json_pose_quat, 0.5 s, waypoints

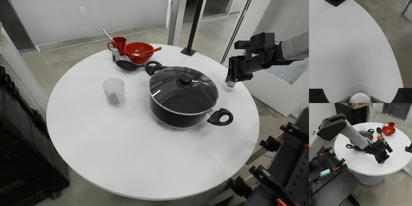R 457 -311 43, 57 -39 -72, -56 -83 0, 37. Camera 294 350 459, 49 -49 -72, -66 -75 6
{"arm": {"position": [0.457, -0.311, 0.043], "rotation": [0.111, 0.887, -0.273, 0.357], "gripper": 0.037}}

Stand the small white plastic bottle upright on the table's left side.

{"arm": {"position": [0.477, -0.218, 0.191], "rotation": [0.073, 0.898, -0.161, 0.403], "gripper": 0.033}}
